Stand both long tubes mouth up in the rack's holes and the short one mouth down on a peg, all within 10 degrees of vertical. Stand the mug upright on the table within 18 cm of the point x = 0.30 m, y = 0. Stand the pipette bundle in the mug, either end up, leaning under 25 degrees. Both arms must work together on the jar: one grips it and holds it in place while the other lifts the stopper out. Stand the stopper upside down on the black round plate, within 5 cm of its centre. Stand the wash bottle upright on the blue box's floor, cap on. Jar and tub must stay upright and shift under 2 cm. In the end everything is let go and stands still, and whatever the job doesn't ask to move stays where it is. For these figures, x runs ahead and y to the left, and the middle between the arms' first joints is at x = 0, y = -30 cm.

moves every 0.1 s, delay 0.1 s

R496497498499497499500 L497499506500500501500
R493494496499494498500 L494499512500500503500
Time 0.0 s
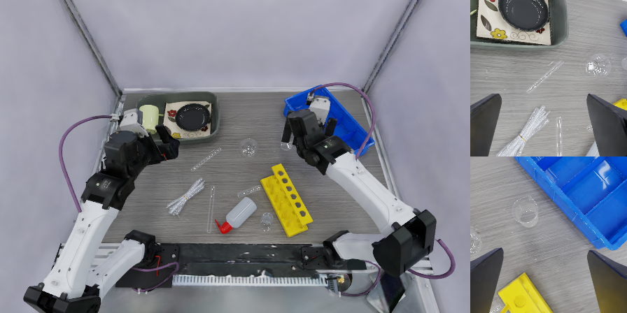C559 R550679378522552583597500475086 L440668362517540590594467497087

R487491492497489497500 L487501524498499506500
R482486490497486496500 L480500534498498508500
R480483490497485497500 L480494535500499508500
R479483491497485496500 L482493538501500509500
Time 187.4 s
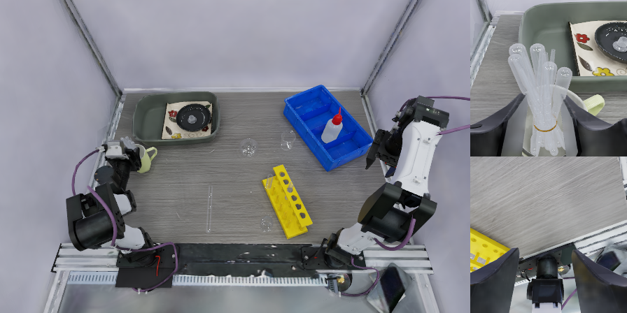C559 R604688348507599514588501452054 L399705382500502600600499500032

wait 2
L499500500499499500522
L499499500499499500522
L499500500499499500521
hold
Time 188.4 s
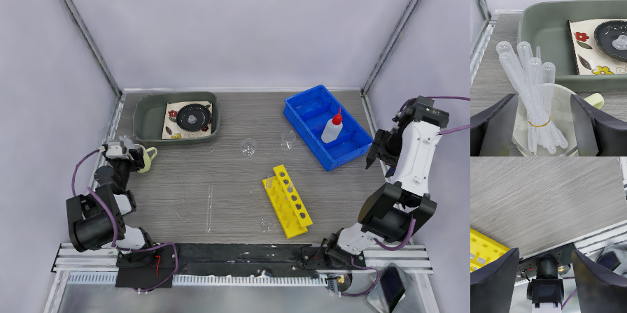C559 R604688348507599514588501452054 L399705382501502600600499499053

L501492490
L501486477502502501500
L502484465502502501500
L504494467
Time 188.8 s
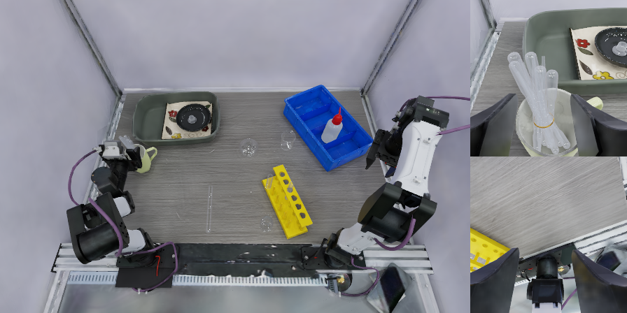C559 R604688348507599514588501452054 L398699379499498600600501501053

L506507466495502498489
L506520466491502496489
L505532467484499494491
L506535473481498494500
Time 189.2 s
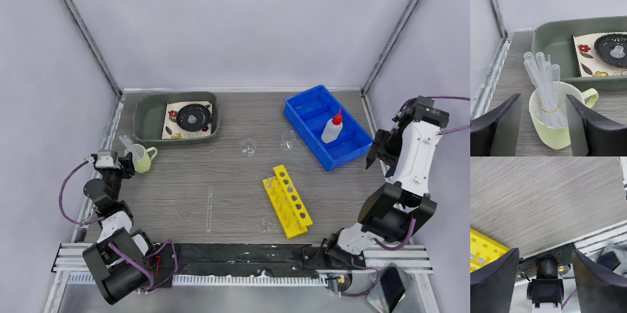C559 R604688348507599514588501452054 L397693369498494600600505503043

L513542482475499491500
L515549486470498489500
L521544489469499489500
L525539489469499490500
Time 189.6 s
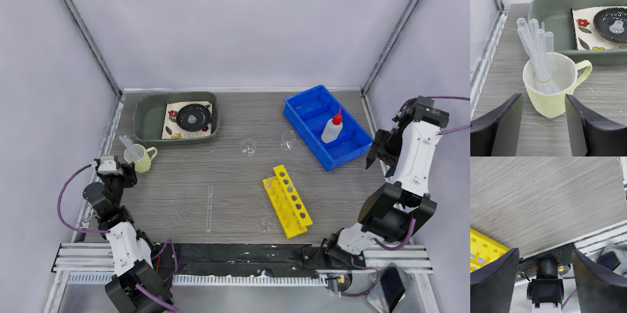C559 R604688348507599514588501452054 L401699363497511599600502503042

L527535489469499491500
L528533489468498492500
L530530490468498494500
L531526491469498495500
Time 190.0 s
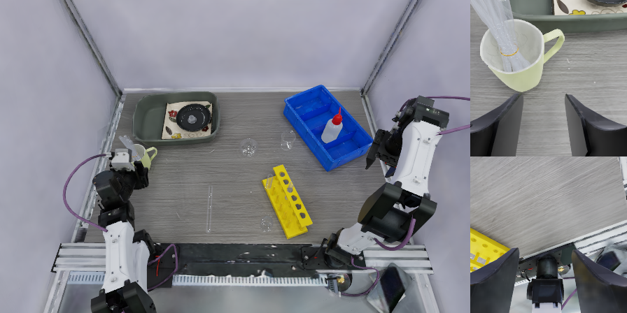C559 R604688348507599514588501452054 L412705361503535594600497497042

L532527490468497495500
L532525489468495496500
L533520488470495497500
L534518488470494498500
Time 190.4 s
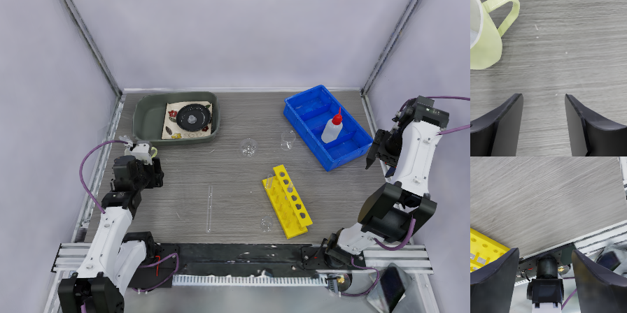C559 R604688348507599514588501452054 L425712359510562578600494493042

L534515486471493499500
L535514485471493500500
L534515482470493501500
L534515479469493501500
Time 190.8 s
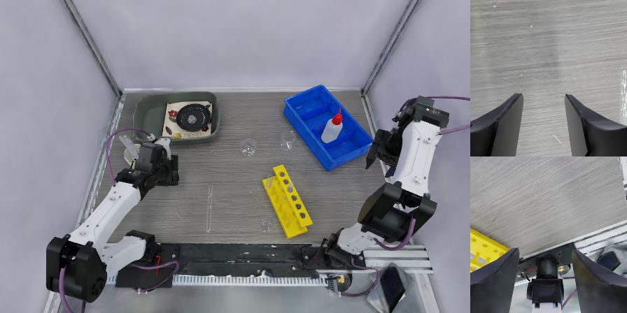C559 R604688348507599514588501452054 L438715356511581558599492492042

L533516477469493502500
L534516475468493503500
L536516473468493504500
L535514473469494504500
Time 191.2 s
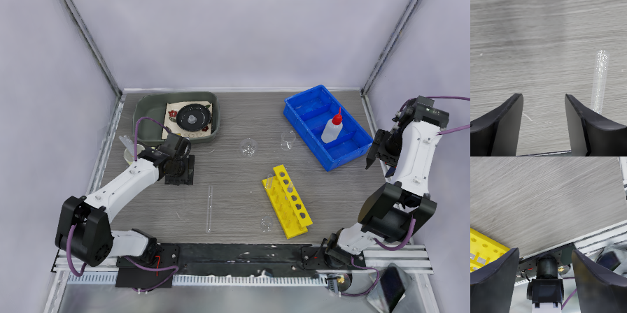C559 R604688348507599514588501452054 L450718352508594534600493495042

L526511476475494503500
L521509476478494503500
L518507478481495504500
L519507481483496504500
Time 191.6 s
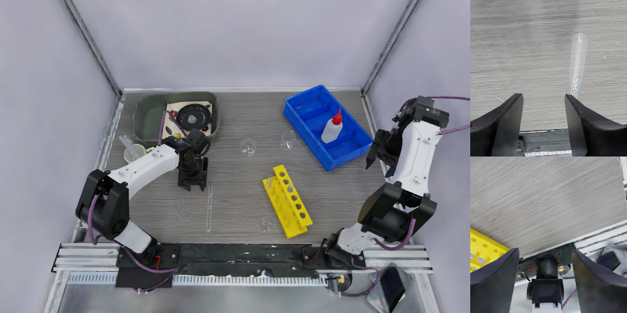C559 R604688348507599514588501452054 L459721348505599513600495497042

L518508482484497504500
L514508483486496504500
L510506485487496504500
L508505487489496503500
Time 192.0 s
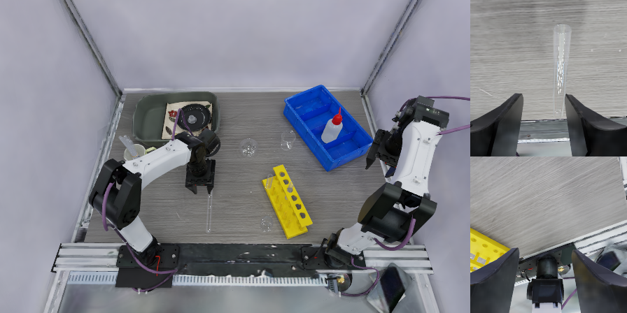C559 R604688348507599514588501452054 L465723345503600503600497498042

L508505488490497503500
L507506487490498504500
L508506488490498504500
L506506489491498504500
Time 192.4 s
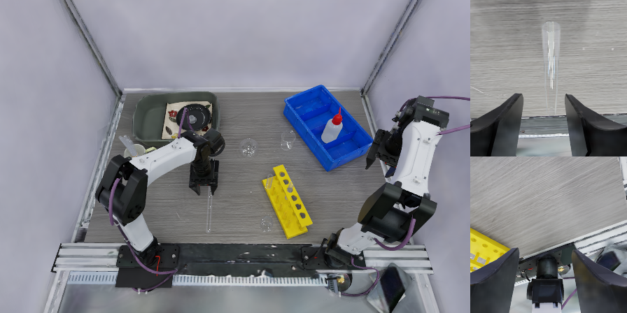C559 R604688348507599514588501452054 L467723344502600499600498498042

L503505490493497504500
L500503490494497503500
L499503491494497503500
L499503491494497503500
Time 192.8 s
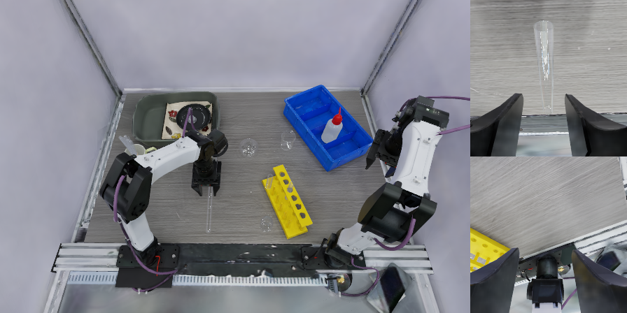C559 R604688348507599514588501452054 L469724344502600497600498498042

L499503491494498503500
L499503492495498503500
L499502494497499502500
L500500497
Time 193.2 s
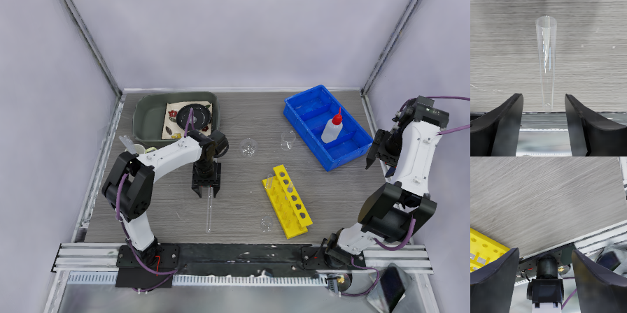C559 R604688348507599514588501452054 L468725342500600493600500500042

hold
hold
hold
hold
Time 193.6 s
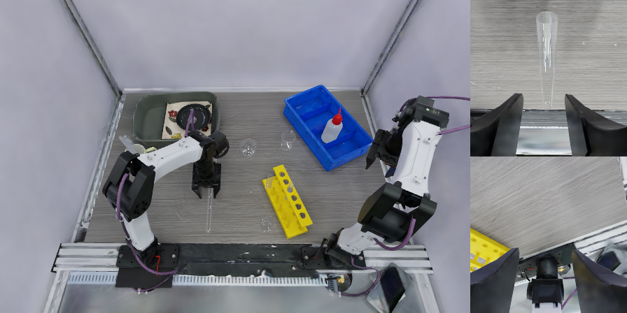C559 R604688348507599514588501452054 L468724342499600492600501500042

hold
L501506499497500499500
L502511497493501499500
L503523495487501499500
L503531494484501499500
L501533495486501499500
L499530498491501498500
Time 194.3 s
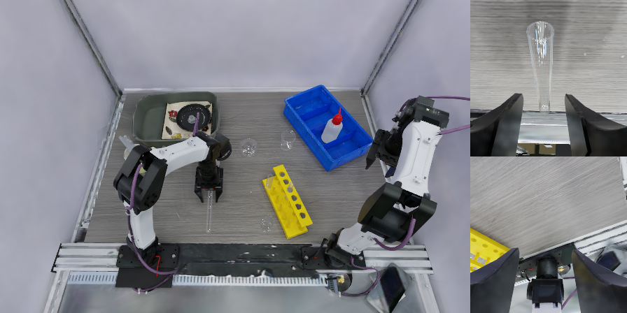C559 R604688348507599514588501452054 L469732339497598479600504500042

L500520501497501497500
L500515501499501496500
L497510500499501497500
L495509498
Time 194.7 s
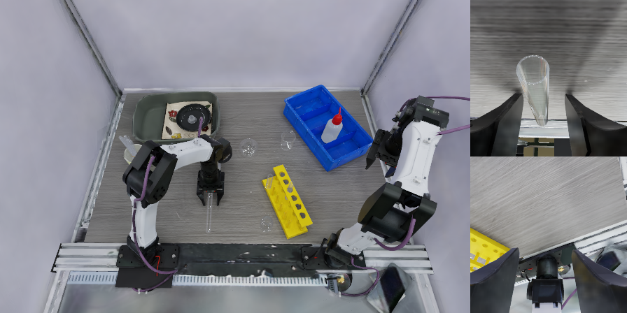C559 R604688348507599514588501452054 L470737339498597475600502501042

L494509498
L494509498
L494509497499501500460
L494508498499501500460
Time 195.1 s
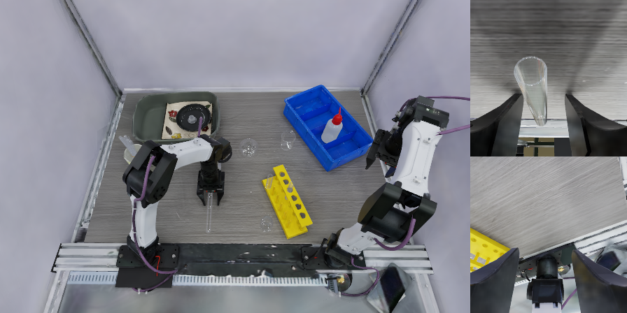C559 R604688348507599514588501452054 L471737339499597474600501501035

L493508497499501501472
L492506498500501502482
L491506498500502502482
L491506498500502503482
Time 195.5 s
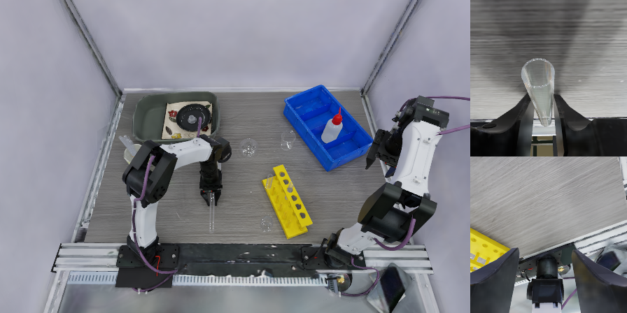C559 R604688348507599514588501452054 L472737339502596473600499501018

L491507498500502503490
L491507498500502503490
L491501497500502503490
L490495496499502504490
L490484496499502504490
L490472496499501503490
L493468498
L497465501501500500490
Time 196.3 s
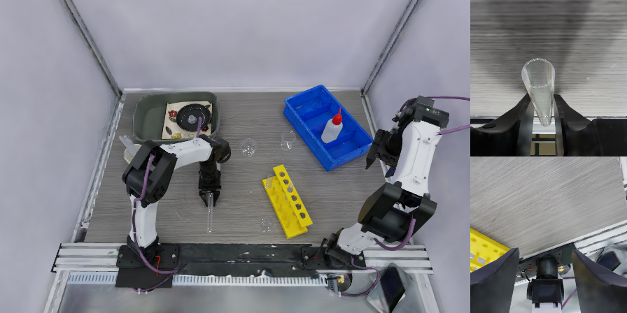C559 R604688348507599514588501452054 L470736338498596471600502500018

L501468505503500499490
L501473504504500498490
L500477503503500498490
L500480503503500498490
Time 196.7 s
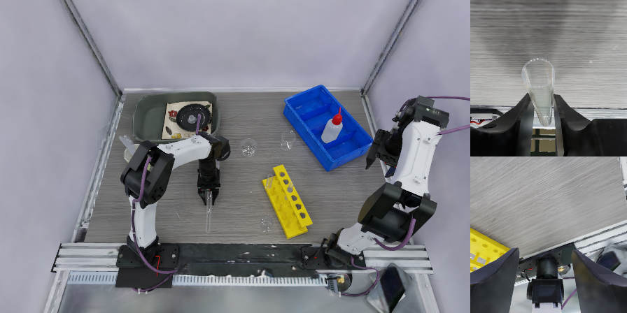C559 R604688348507599514588501452054 L469733338498596471600502500018

L501481503503500498490
L501481503503500498490
L501483503503500498490
L501488503
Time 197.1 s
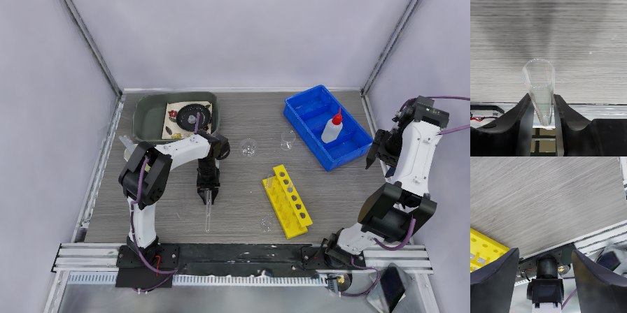C559 R604688348507599514588501452054 L469730338499596472600501500018

L500495501
hold
L500503500
L500503500
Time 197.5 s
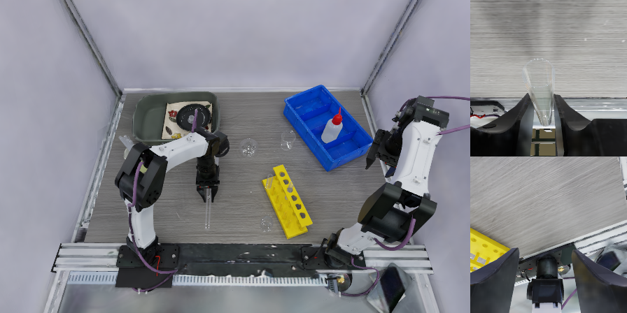C559 R604688348507599514588501452054 L469727339500596473600500500018

L500503500
L500503500
L500503500
L501503500
L500503500
L500503501
L501503500
L504500504503501500490
L507497508507502498490
L516488516514505495490
L525478522521507492490
L533469526526509490490
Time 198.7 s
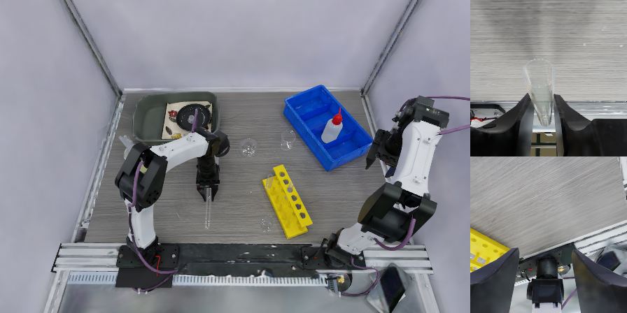C559 R604688348507599514588501452054 L470727340499597477600500499018

L538461528530510488490
L539459528531510488490
L538461527530509488490
L539462526530509488490
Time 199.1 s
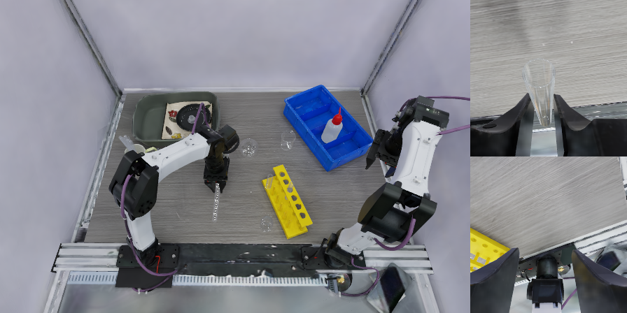C559 R604688348507599514588501452054 L479719346507600500599493488018

L541461526531509488490
L543458527532509487490
L544454529533509486490
L544449531533509485490
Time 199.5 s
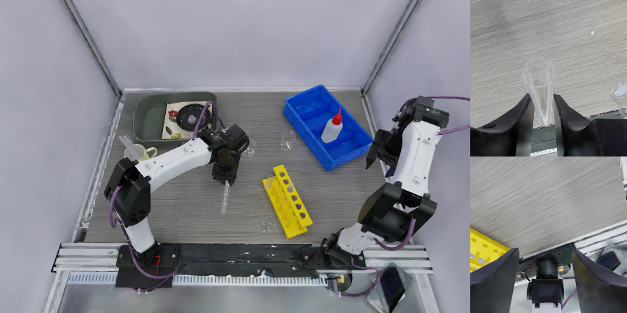C559 R604688348507599514588501452054 L489712350515596521597490476018

L544445533533509485490
L543441535533509484490
L543437535534509484490
L542433534534509484490
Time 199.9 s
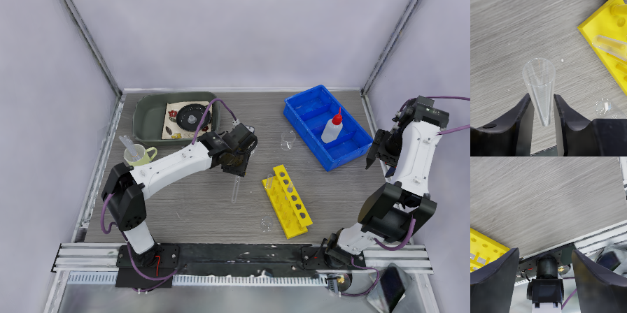C559 R604688348507599514588501452054 L499703356527587541593489464018

L542429533535509484490
L533439525528507486490
L534438523528507485490
L535436521529507485490
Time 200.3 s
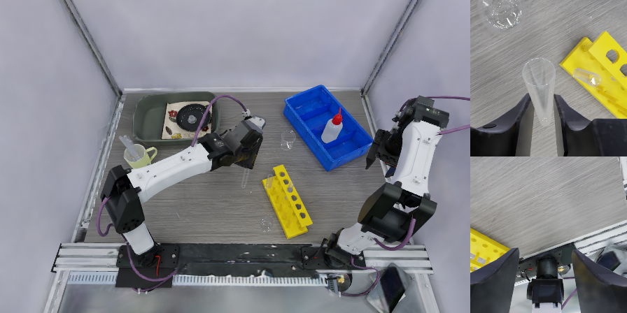C559 R604688348507599514588501452054 L507694363537574556588492453018

L546432517533508484490
L539439512527506485490
L543439509528506484490
L544447502526505483490
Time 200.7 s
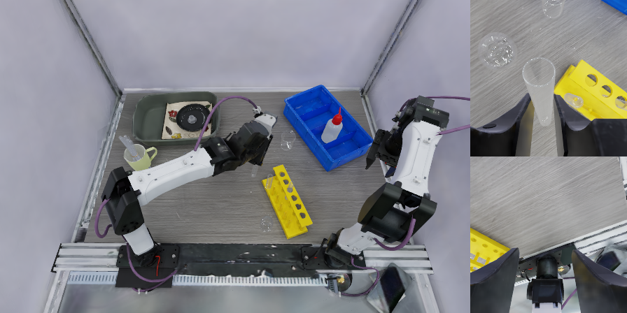C559 R604688348507599514588501452054 L517686365546560565583497444018

L548452497526505483490
L547461491523505484490
L535473492517503487490
L526486495512502490490
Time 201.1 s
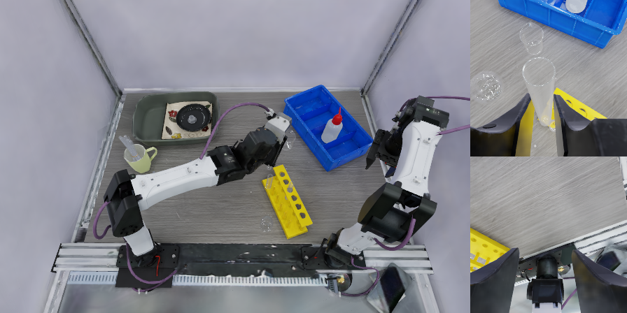C559 R604688348507599514588501452054 L528676363557541571578500438018

L521495496509501492490
L519500495508501492490
L519501493507501493490
L519498492506501492490
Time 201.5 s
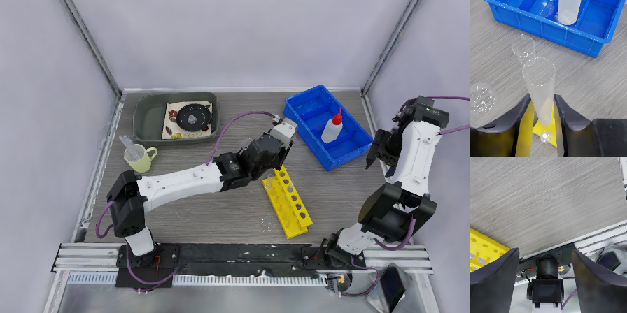C559 R604688348507599514588501452054 L532677361559535573577502436018

L516494494506501492490
L511494497505500493490
L508497498504500494490
L507499498503500494490
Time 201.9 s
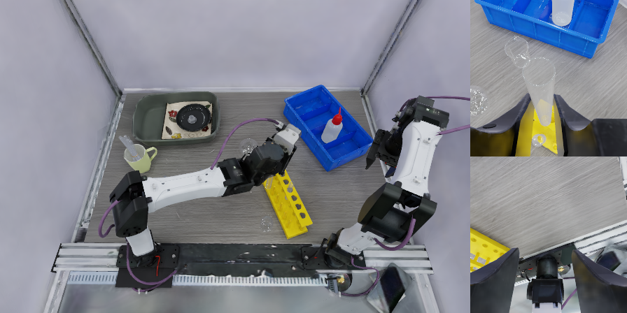C559 R604688348507599514588501452054 L535679360560533573576502436019

L507502497503500495490
L508500497503500495490
L508497498503500495490
L508494498503500494490
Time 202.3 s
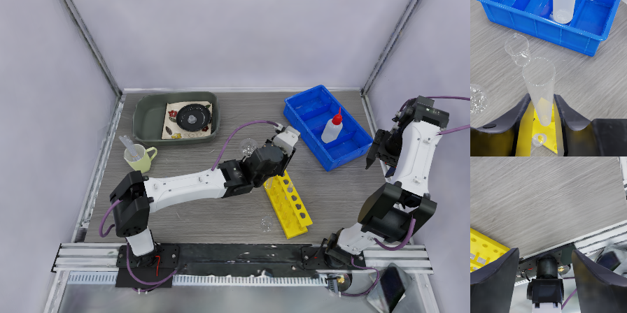C559 R604688348507599514588501452054 L535681360560533573577503436019

L508493498503500494490
L507493498503500494490
L507494498503500494490
L507494498502500495490
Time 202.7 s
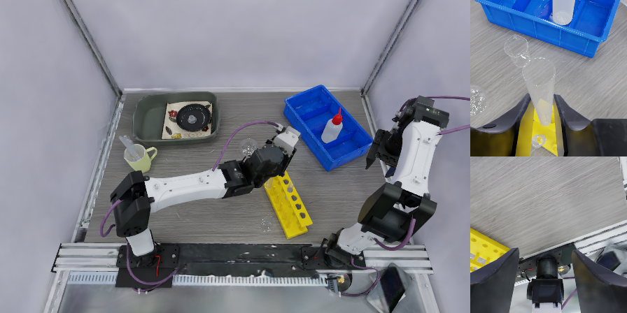C559 R604688348507599514588501452054 L535681360560532573577503436019

L505493499502500496490
L504493500502500496490
L502495501
L501498501
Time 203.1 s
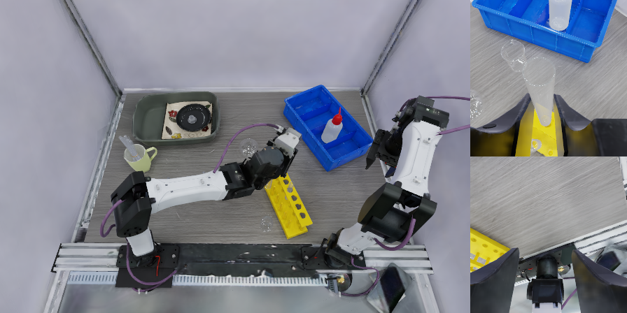C559 R604688348507599514588501452054 L537680359561528574577501436019

hold
hold
hold
hold
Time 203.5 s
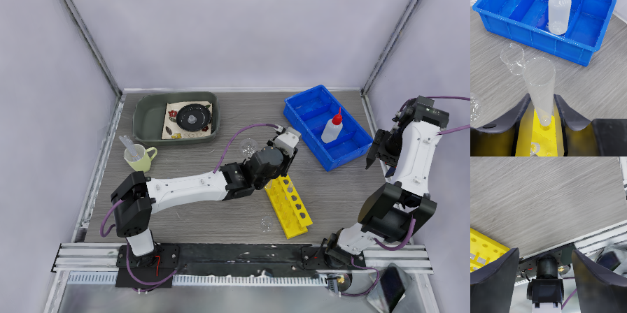C559 R604688348507599514588501452054 L537679359562527574577500436019

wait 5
L499502499
L499503499
L499504499
L499504499
L499504499
L500502499
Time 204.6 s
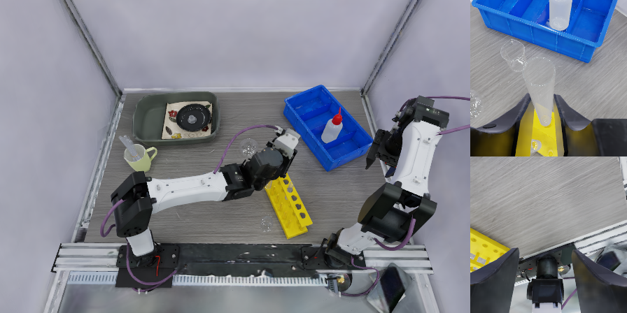C559 R604688348507599514588501452054 L536681359561529574577501436019

hold
L502495500
L502494500
L502494500
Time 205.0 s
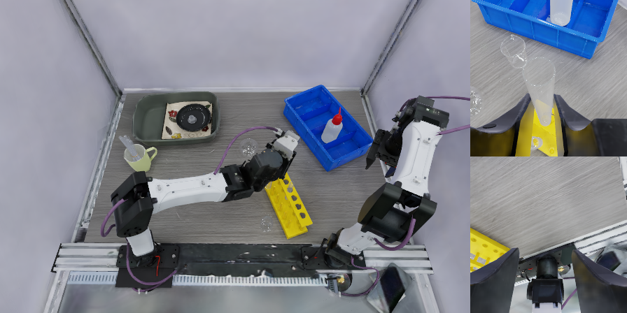C559 R604688348507599514588501452054 L536683359561529574577502436019

L502494500
L502495500
L501497500
L501498500
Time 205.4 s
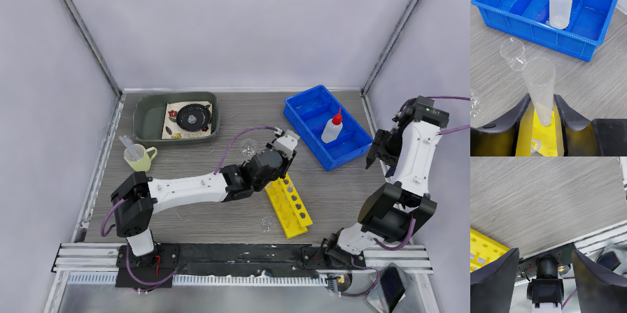C559 R604688348507599514588501452054 L536682359561528574577501436019

L500498500
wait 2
L500506499499500501490
L501514500
L501517500
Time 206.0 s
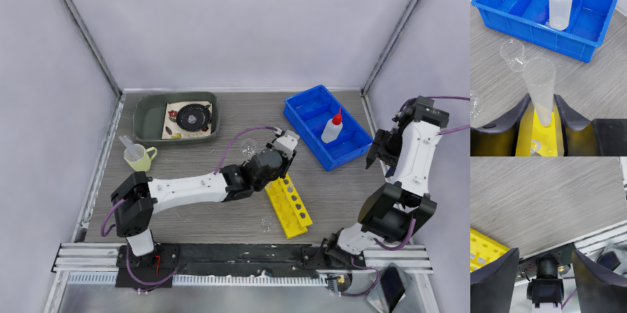C559 R604688348507599514588501452054 L536682359562528574577501436019

L501521500
L501521500
L502521500
L502521500
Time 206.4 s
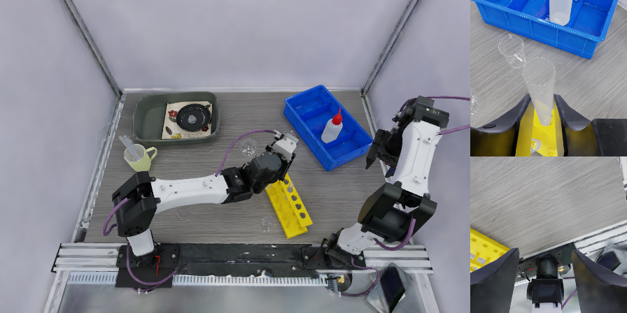C559 R604688348507599514588501452054 L536686359561528574577501436019

L502523500
L502527500
L502532500
L502533501
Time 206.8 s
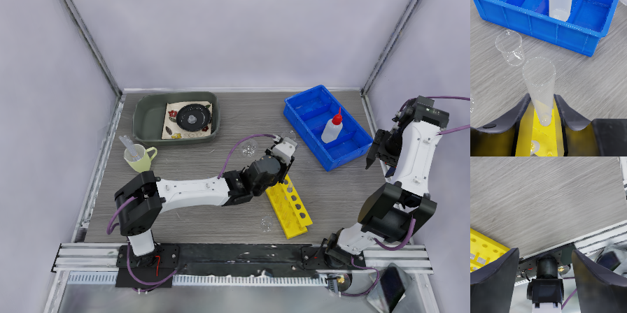C559 R604688348507599514588501452054 L536691359562528574577501436019

L501530500
L501524500
L501519500
L502516500
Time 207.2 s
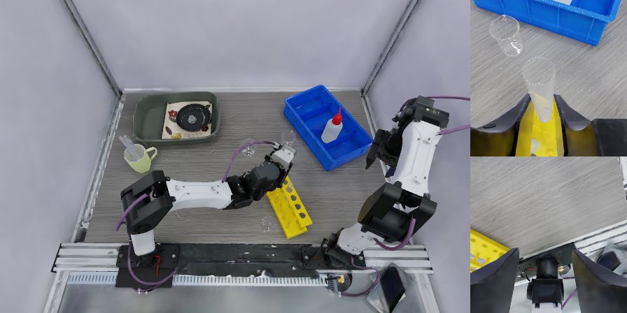C559 R604688348507599514588501452054 L536699359561529574577502436019

L501515500
L501515500
L500515500
L501513500
